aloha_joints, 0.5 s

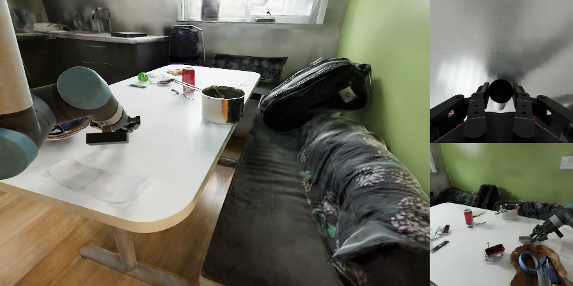R joints -208 -49 146 -198 -43 105, 469 105 24, 46 58 -67, -79 62 0, 32. Camera 200 -498 330, 67 55 -50, 65 -76 4
[-3.635, -0.853, 2.544, -3.454, -0.749, 1.827, 0.38]

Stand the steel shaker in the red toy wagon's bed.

[-3.445, -1.131, 2.448, -3.095, -1.054, 1.997, 0.63]
